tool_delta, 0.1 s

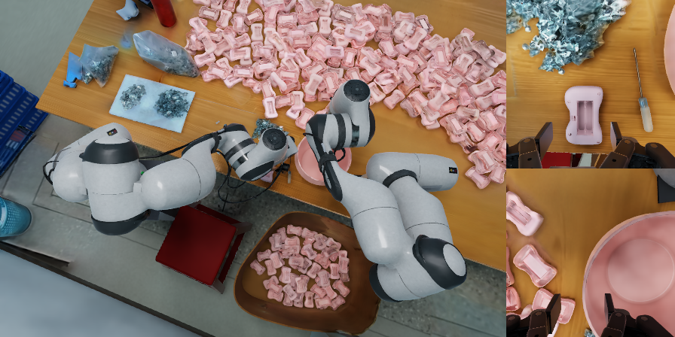R 276 1152 429, 2 100 6, -16 7 -98, 52. L 61 1241 299, 0 100 0, 95 0 -30, 68. Camera 1293, 0 97 24, 100 0 0

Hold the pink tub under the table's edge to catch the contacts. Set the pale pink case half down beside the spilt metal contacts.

R500497501500500500501 L500500500500500500499
